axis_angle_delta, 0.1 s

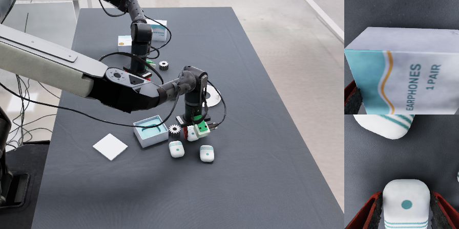R 566 -233 18, 3 -15 -99, -97 -24 1, 46. L 382 17 35, -12 -12 -99, 69 -73 0, 88. Camera 369 -921 820, 12 70 -71, 99 -14 4

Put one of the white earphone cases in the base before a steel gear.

right position: 0.1 -0.3 3.3; rotation: 0.02 -0.88 0.47 0.6; gripper: 3.9
left position: 0.4 0.0 3.2; rotation: 0.11 -0.99 0.09 0.7; gripper: 8.2
